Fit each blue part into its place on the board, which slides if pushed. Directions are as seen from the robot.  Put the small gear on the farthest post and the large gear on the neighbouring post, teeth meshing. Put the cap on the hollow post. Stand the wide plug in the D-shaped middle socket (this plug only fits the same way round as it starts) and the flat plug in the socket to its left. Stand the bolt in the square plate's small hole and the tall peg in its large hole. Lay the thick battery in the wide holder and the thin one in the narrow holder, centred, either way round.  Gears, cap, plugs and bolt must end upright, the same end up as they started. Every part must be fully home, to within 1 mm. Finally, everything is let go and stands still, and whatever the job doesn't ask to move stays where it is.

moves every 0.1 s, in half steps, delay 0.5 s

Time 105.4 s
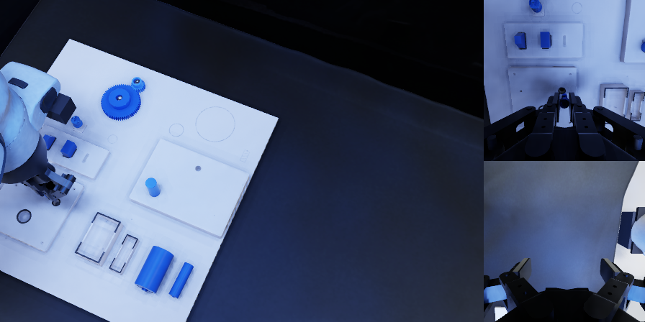C567 R570624258499600497468497405085e532538149 L435681314500600500592500460012e426531240

L498502501
hold
L498496501
L499496503
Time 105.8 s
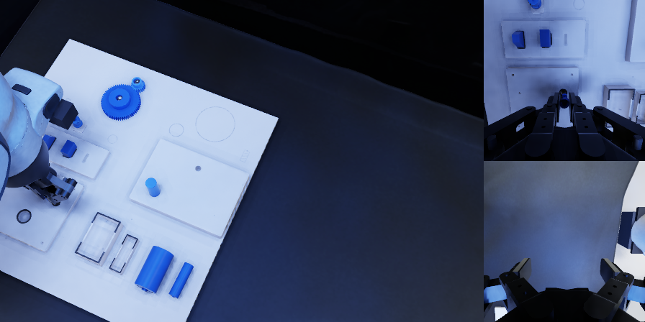C567 R570624258499600497468497405085e532538149 L435683314499600500592501460012e427532243

L499496503
L499496503
L499496503
L501496502
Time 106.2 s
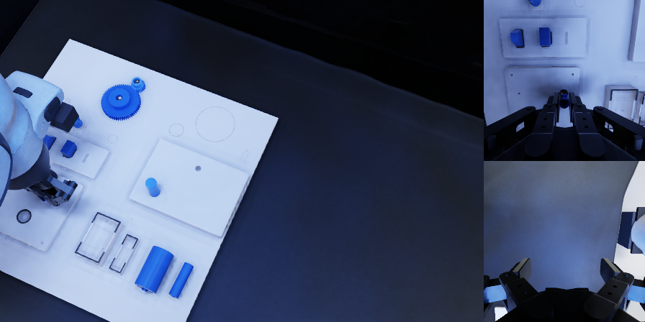C567 R570624258499600497468497405085e532538149 L435684314499600500592501460012e427532244

L503496501
L503496501
L504496500
L502496499
